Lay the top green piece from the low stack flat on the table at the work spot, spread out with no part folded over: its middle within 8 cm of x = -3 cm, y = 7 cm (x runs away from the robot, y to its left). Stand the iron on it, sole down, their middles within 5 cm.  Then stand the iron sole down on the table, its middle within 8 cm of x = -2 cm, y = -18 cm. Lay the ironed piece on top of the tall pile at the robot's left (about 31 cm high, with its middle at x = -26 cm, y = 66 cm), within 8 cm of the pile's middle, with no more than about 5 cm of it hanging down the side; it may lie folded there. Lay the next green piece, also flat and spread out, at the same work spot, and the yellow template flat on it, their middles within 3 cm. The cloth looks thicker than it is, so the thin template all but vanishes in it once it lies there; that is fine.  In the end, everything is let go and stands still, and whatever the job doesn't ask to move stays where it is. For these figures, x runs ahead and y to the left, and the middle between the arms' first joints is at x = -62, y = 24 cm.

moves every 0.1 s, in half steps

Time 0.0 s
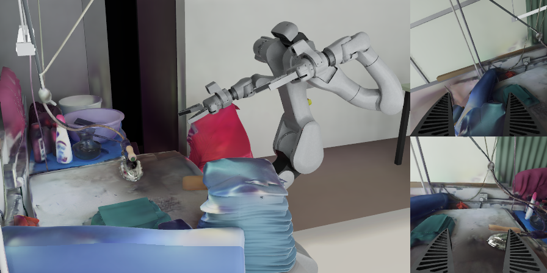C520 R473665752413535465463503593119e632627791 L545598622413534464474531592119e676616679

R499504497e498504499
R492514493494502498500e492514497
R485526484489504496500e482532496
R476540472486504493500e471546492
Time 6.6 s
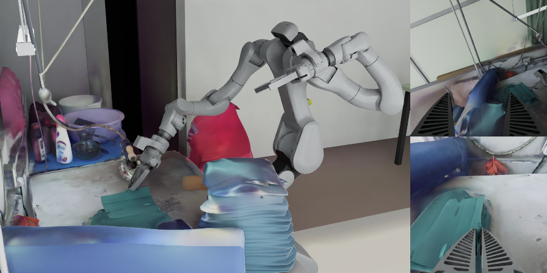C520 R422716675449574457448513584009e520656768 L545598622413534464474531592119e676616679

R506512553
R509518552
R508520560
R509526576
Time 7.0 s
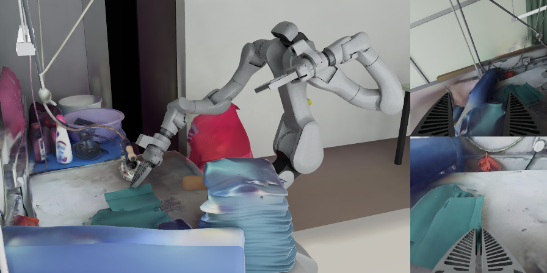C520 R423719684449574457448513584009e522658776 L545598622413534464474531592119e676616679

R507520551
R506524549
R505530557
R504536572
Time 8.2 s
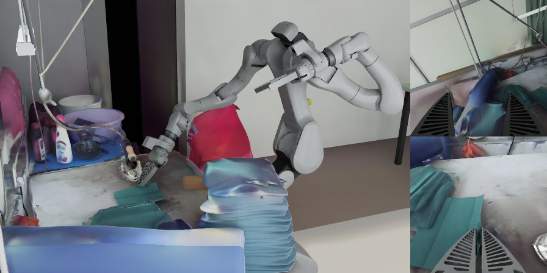C520 R426733717450575457448514584009e531658803 L545598622413534464474531592119e676616679

R505516551
R503512544
R500508540
R501508539
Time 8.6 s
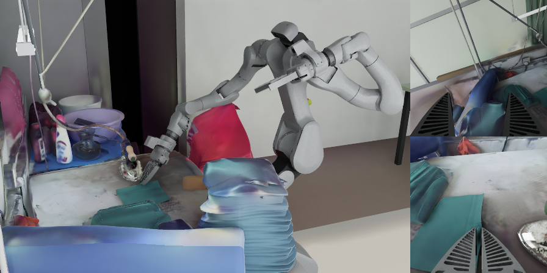C520 R426735725450575457448513584009e534657809 L545598622413534464474531592119e676616679

R501506532
R501506526
R501504522
R500502517
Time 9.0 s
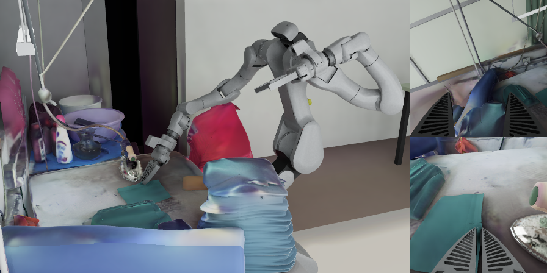C520 R427737730450575457448513584009e535655812 L545598622413534464474531592119e676616679

R499502515
R499502515
R499502515
R499502515
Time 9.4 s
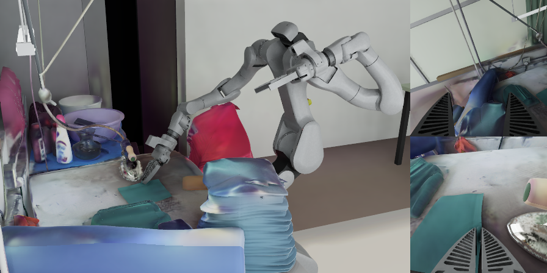C520 R427737732450575457448513584008e536655813 L545598622413534464474531592119e676616679

R498500512
R498500510
R498500506
hold
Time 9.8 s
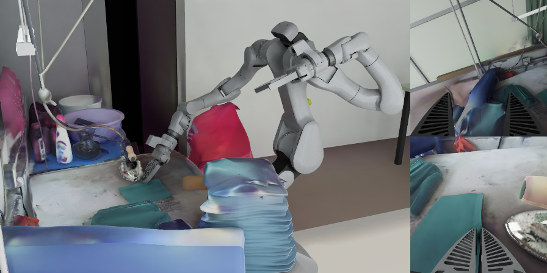C520 R427737733450575457448513584008e536655814 L545598622413534464474531592119e676616679

hold
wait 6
R504486501500500500540
R508470503500500500540
R518452504510488502540
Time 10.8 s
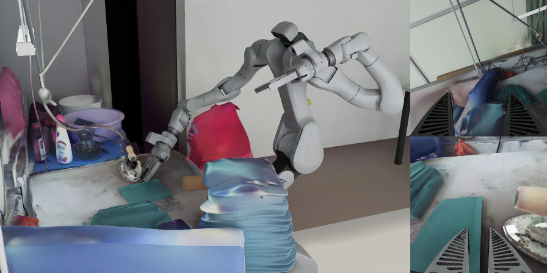C520 R426734733449574457448513584042e536654815 L545598622413534464474531592119e676616679

R523440506520474503528
R517428506524470504518
R513424505524470504508
R515426505525470503500
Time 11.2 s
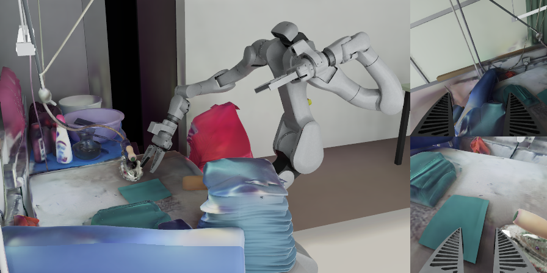C520 R431720735456581460431498572069e527645821 L545598622413534464474531592119e676616679

R512426509526470503500
R503432514526470505500
R495436519525470507500
R485442529525470507500e448424519
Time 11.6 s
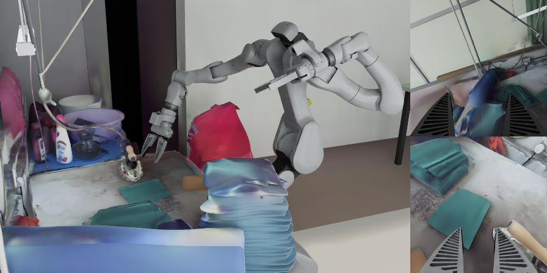C520 R434710737462586466419486557070e518636822 L545598622413534464474531592119e676616679

R479446535523470506500e451422518
R456444546523472508500
R459456547523472508500
R454464551523472508500
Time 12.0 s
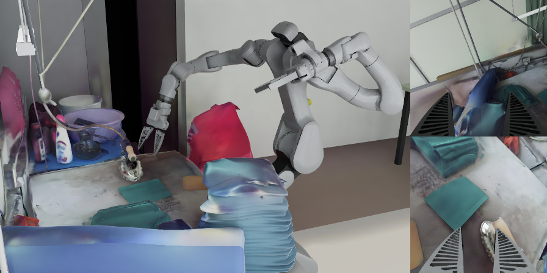C520 R430704748467591475408475531070e511623826 L545598622413534464474531592119e676616679

R450474554523472508500
R463478531513484505500
R465482532511484504500
R461494549518478504500
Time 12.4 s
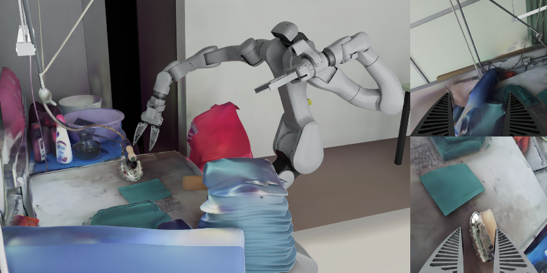C520 R423702757468593481406470513070e509617827 L545598622413534464474531592119e676616679

R467490537511484504500
R470490530511484504500
R471498538516482502500
R472494537514484503500
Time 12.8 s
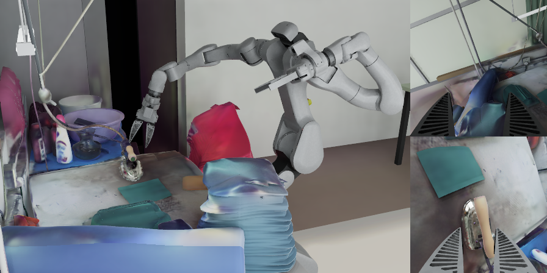C520 R417701766468594487406467498070e509615828 L545598622413534464474531592119e676616679

R481494517506490502500
R487498517506492500500
R486498520508490501500
R486498516506490502500
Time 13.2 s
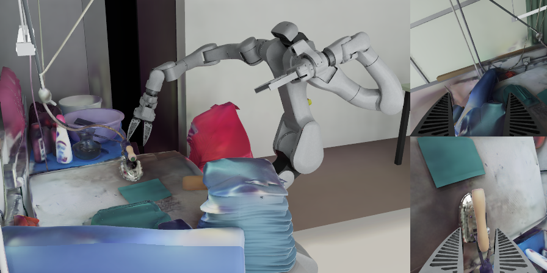C520 R414701770467594490406466489070e508614828 L545598622413534464474531592119e676616679

R489498513504492501500
R491500512504494499500
R492500510504496501500
R493498506504496501500
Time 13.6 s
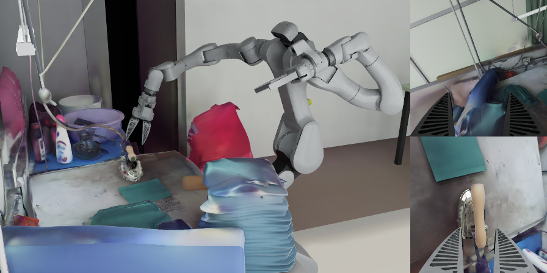C520 R412701772467594491407466485070e508614828 L545598622413534464474531592119e676616679

R493500506
R493500506504496501500
R494500504504496501500
hold
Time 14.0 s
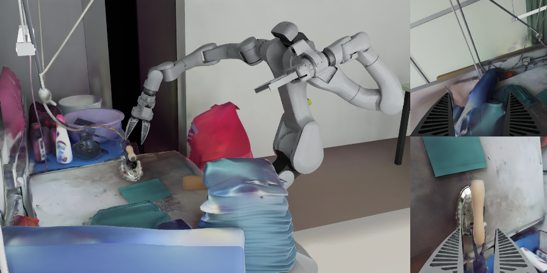C520 R411701774467594493408466482070e508614827 L545598622413534464474531592119e676616679

hold
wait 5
R492520497500498500500e495508492
R476564489500496500500e486528474
R467600479500494500500e480546456
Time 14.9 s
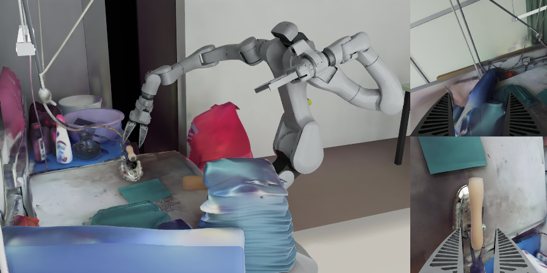C520 R407708773466594493408466480070e507617825 L545598622413534464474531592119e676616679

R480592480e485542460
R497548486e492520480
R500514494
hold
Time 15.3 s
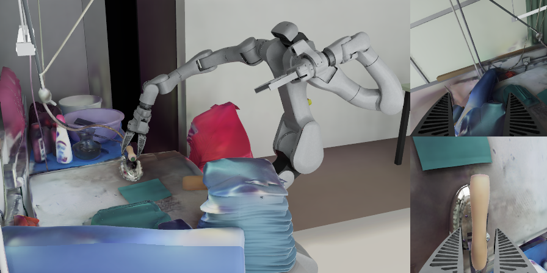C520 R405717771467594492408466479070e505621821 L545598622413534464474531592119e676616679

hold
hold
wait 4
R500500500500500500460
R500500500500500500460
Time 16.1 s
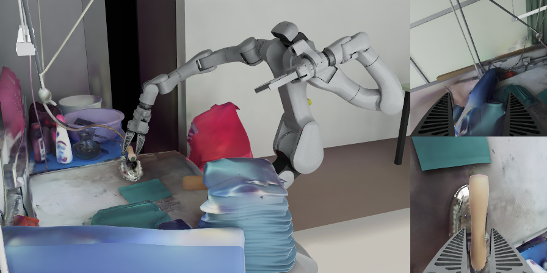C520 R405717771467594492408466479040e505621821 L545598622413534464474531592119e676616679

R500500500500500500460
R500500500500500500470
R500500500500500500471
R500500500500500500471
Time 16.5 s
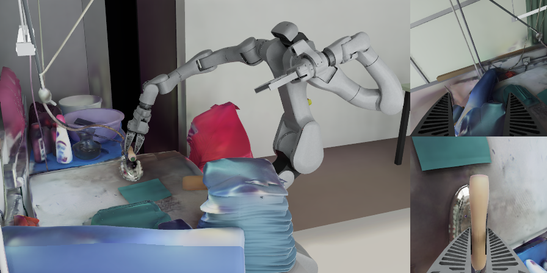C520 R405717771467594492408466479030e505621821 L545598622413534464474531592119e676616679

R501474496
R502448494
R506438472
R502438454
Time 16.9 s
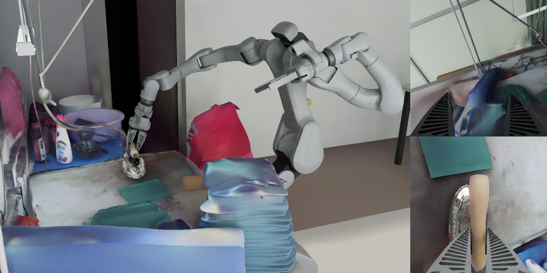C520 R409711767469595492408468479030e504619821 L545598622413534464474531592119e676616679

R500458460
R502476454
R506482443
R515486431
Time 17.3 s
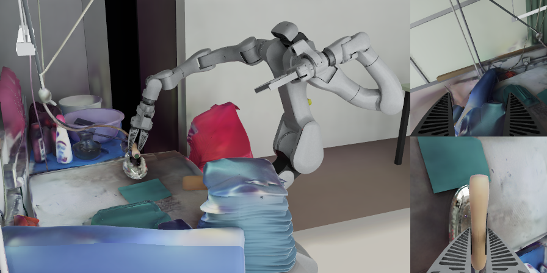C520 R413709757469595492408468479030e502620818 L545598622413534464474531592119e676616679

R517488432
R514486433
R513484430
R515486429
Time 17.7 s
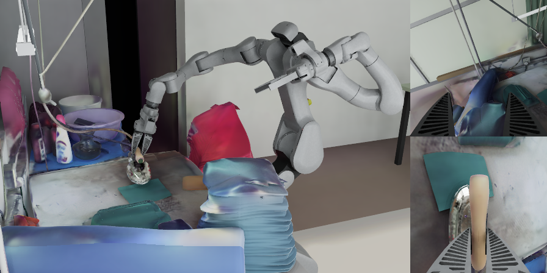C520 R419709745469595493407469479030e499622812 L545598622413534464474531592119e676616679

R513484428
R513484430
R513484428
R514484426
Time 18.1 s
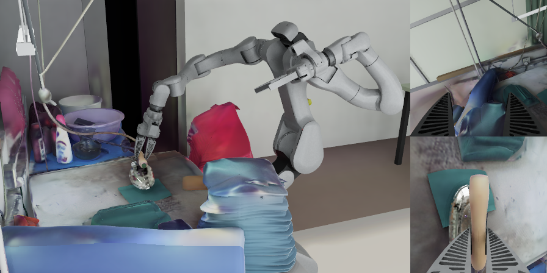C520 R424709734469595493407469479030e497625805 L545598622413534464474531592119e676616679

R513484428e478496456
R502484454e484490473
R492490465
R488502470498500506490
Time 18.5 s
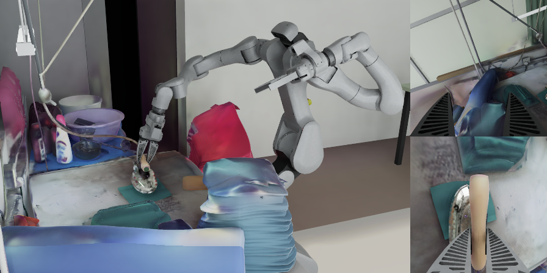C520 R428710723469595492408468479030e494625798 L545598622413534464474531592119e676616679

R498512470
R498512476
R495506479
R493502485
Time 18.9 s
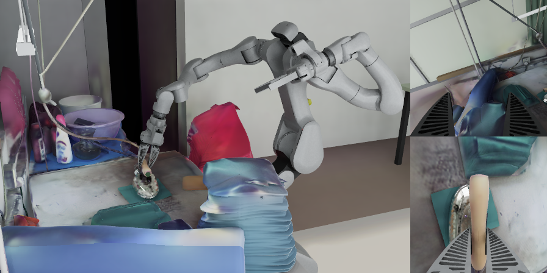C520 R429713719470595492407469478030e494627795 L545598622413534464474531592119e676616679

R490502492
R486502497
R485502499
R485496495
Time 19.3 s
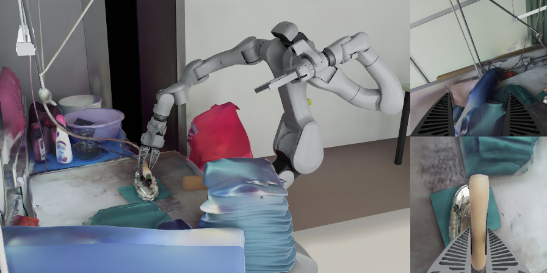C520 R430716719470595493407469479030e494628794 L545598622413534464474531592119e676616679

R488496493
R485496495
R485496495
R487496495
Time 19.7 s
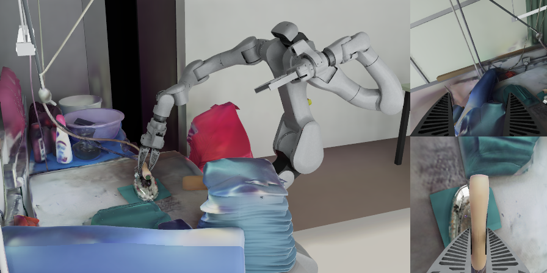C520 R429717719469595492408469479030e495629794 L545598622413534464474531592119e676616679

R489496496
R491494497
R491494497
R490494498
R490494498
R492494497
R494496498
R494496498
R494496498
R496496499
R496496499
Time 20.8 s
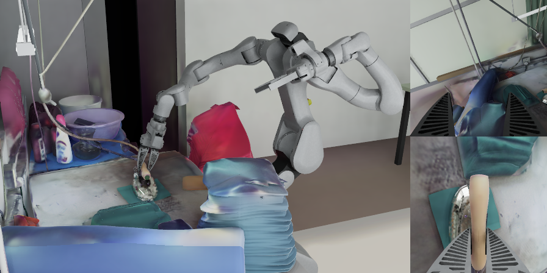C520 R428716718468595492408467478030e495629794 L545598622413534464474531592119e676616679

hold
hold
R498498499499500502531
R498498499499500502531
R501502503500502500527
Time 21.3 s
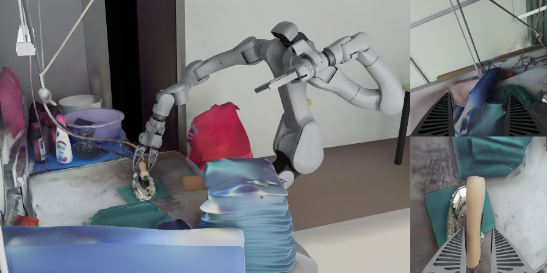C520 R426714717466593491409464479057e495629794 L545598622413534464474531592119e676616679

R514514507502502494505
R514512507
R511508504
R506504500
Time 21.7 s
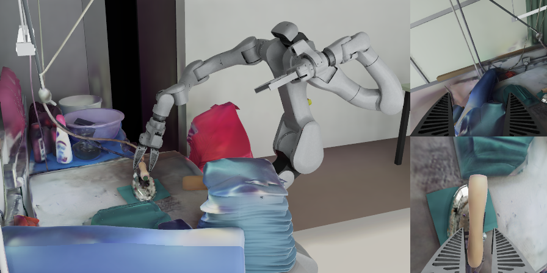C520 R427715718467594492408466479059e495629794 L545598622413534464474531592119e676616679

R506504500
R504504501
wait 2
L507480494501498504500e500500500
L524426475504494518500e500500500
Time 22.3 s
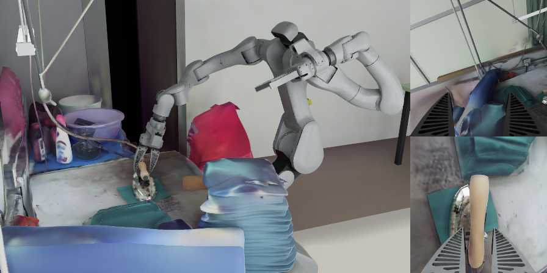C520 R427715718467594492408466479059e495629794 L546594620413532463472530591119e676616679

L551366453507490534500e500502500
L580334438508488543500e500502500
L598332436509488546500e500500500
L598360442507490539500e500500500
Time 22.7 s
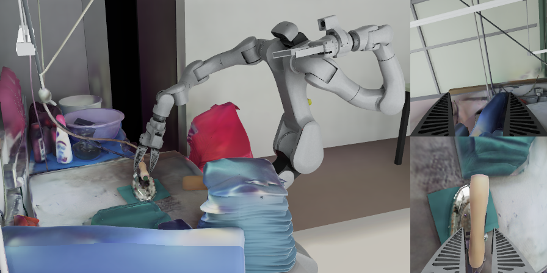C520 R428716718467594492408466479059e495629794 L560566610410511458460517590119e676617680

L569412461506494525500e501498498
L530464483502498511500e500500500
L506494496
hold
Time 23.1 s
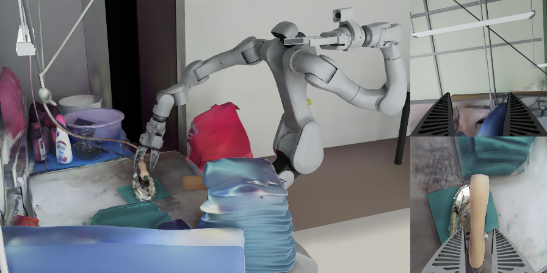C520 R428716718467594492408466479059e495629794 L568555605410502456456510589119e676617679

hold
hold
R500500500500500500460
R500500500500500500460
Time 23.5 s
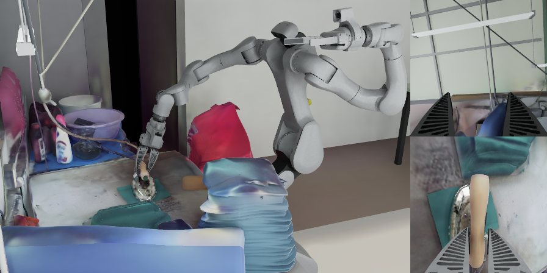C520 R428716718468594492408467479035e495629794 L568555605410502456456510589119e676617679

R500500500500500500461
R496496499499500502471
R496498499499500502471
R496498499499500502471
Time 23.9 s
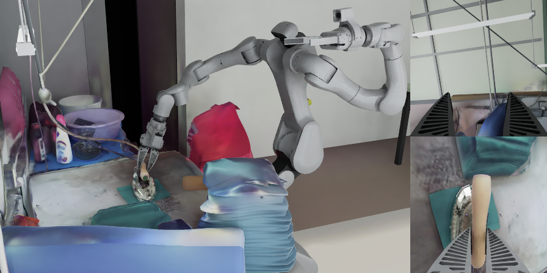C520 R428716718468594492408467479030e495629794 L568555605410502456456510589119e676617679

R495470502
R493442506
R477436528
R454442545498500506490
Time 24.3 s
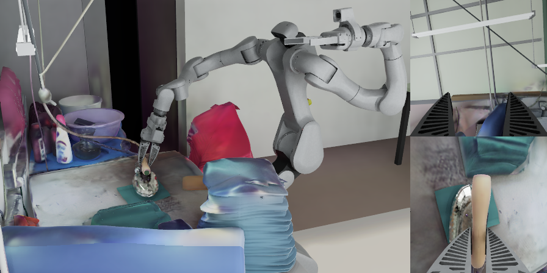C520 R429710723470595493407469479030e494625798 L568555605410502456456510589119e676617679

R458458544
R460472545
R458480551498498506490
R453484564
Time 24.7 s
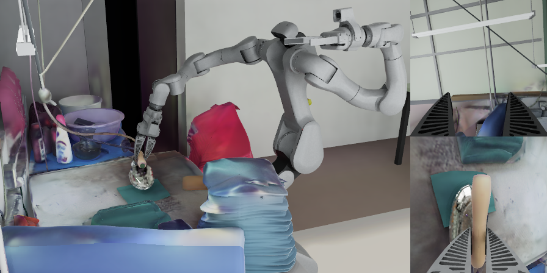C520 R424708732470595493407469478030e495622805 L568555605410502456456510589119e676617679

R467486539
R467486539
R461486548
R451488565
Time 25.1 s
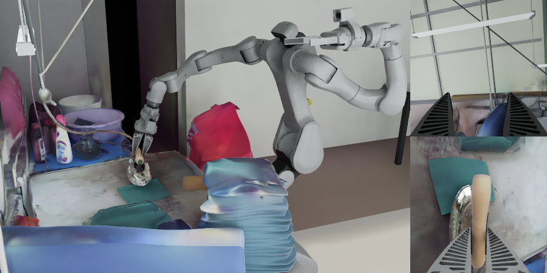C520 R419708744470595492408469478030e498620812 L568555605410502456456510589119e676617679

R463486542
R466486541
R461486548
R453486566
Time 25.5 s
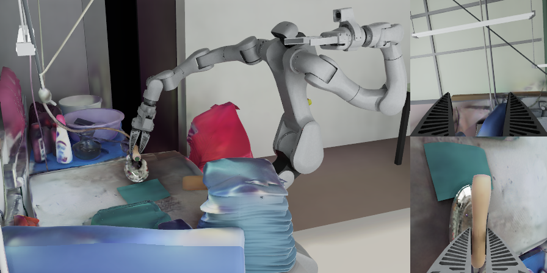C520 R415708753470595492408469478030e500619816 L568555605410502456456510589119e676617679

R463486542
R467488539
R462486550
R455484565
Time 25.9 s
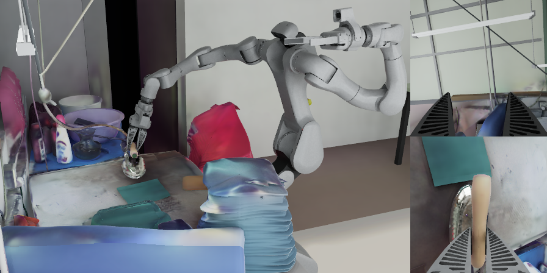C520 R409708765469595492408469478030e503617820 L568555605410502456456510589119e676617679

R463484542
R471498526
R473510522
R473512526
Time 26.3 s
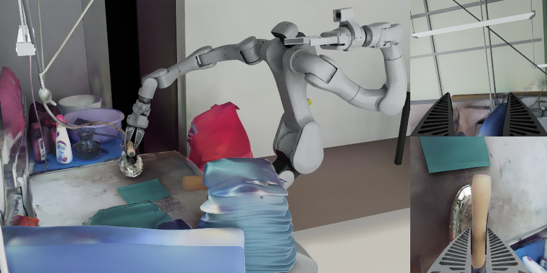C520 R405711772469595492408468478030e504617822 L568555605410502456456510589119e676617679

R480508520
R483504513
R483502511
R485496505
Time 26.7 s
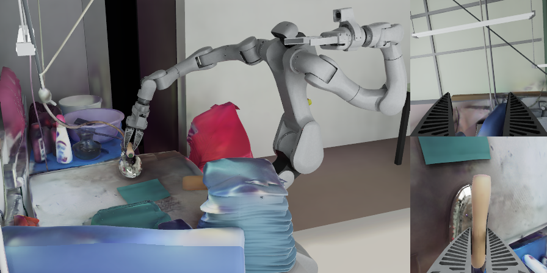C520 R404713776469595492408468479030e504618822 L568555605410502456456510589119e676617679

R488498498
R489500496
R489502496
R489498494
